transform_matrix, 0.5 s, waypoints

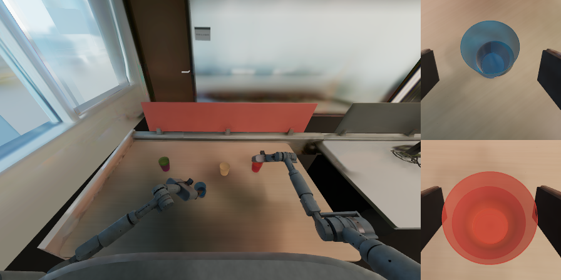R 753 -358 116, 65 2 -76, 3 -100 0, 76. L 506 96 129, 51 -39 -77, -61 -79 -1, 88. Base. Camera 23 2 886, 78 0 -62, 0 -100 0
right matrix: 0.762 0.030 0.647 0.753 0.025 -1.000 0.016 -0.358 0.647 0.004 -0.763 0.116; gripper: 0.076
left matrix: 0.603 -0.612 0.512 0.506 -0.473 -0.791 -0.389 0.096 0.642 -0.008 -0.766 0.129; gripper: 0.088
base: 0.000 0.000 0.000

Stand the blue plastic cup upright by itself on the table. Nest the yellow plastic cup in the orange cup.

right matrix: 0.763 0.030 0.645 0.752 0.026 -1.000 0.016 -0.357 0.645 0.005 -0.764 0.110; gripper: 0.088
left matrix: 0.601 -0.614 0.512 0.506 -0.474 -0.789 -0.390 0.096 0.643 -0.009 -0.765 0.129
